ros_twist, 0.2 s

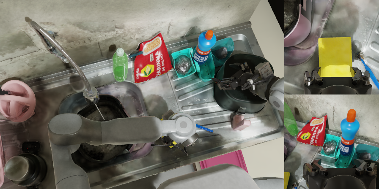R 421 -352 216, 59 24 -77, 37 -93 -1, 89. L 273 -136 30, 10 -1 -100, 38 -92 4, 74. Camera 123 40 1238, 28 -8 -96, -28 -96 0

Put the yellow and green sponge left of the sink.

right_twist: {linear: {x: 0.000, y: 0.000, z: 0.000}, angular: {x: 0.00, y: 0.00, z: 0.00}}
right_gripper: {position: 0.089}
left_twist: {linear: {x: -0.028, y: 0.016, z: 0.107}, angular: {x: 0.00, y: 0.00, z: 0.00}}
left_gripper: {position: 0.033}
